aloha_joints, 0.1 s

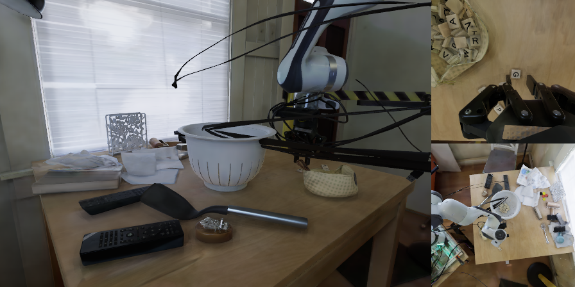R joints -4 39 -37 -118 41 144 55, 429 -387 37, 1 0 -100, 83 -56 0, 35. Camera 503 455 275, 24 -94 -23, -97 -25 1
[-0.068, 0.677, -0.651, -2.060, 0.719, 2.507, 0.968, 0.40]

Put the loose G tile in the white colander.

[-0.053, 0.693, -0.653, -2.062, 0.733, 2.518, 1.014, 0.40]
